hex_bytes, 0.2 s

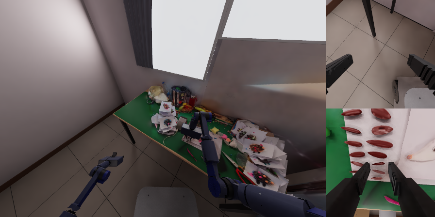R 202 725 390, 0 100 -1, 91 0 -42, 27. L -430 884 297, 1 83 56, 100 0 -1, 82. Base. Camera 746, -2 69 72, 100 2 0

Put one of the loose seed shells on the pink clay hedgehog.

8097F980F800800800A9F800800800800800800000800800800
